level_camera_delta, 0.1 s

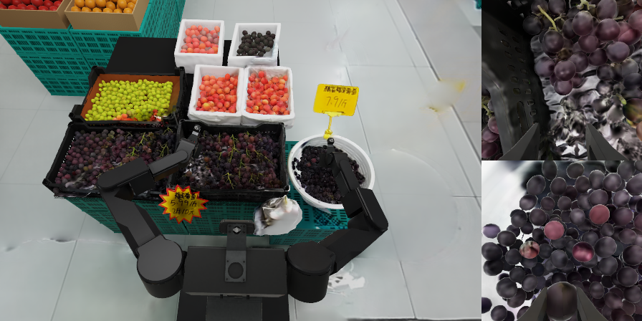R 443 1132 662, -4 90 44, 100 5 0, 20. L -208 1034 665, -7 86 50, 93 24 -27, 35. Camera 1181, 2 86 51, 100 -2 0

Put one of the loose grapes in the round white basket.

R505511498499502498497 L497520500497499501501
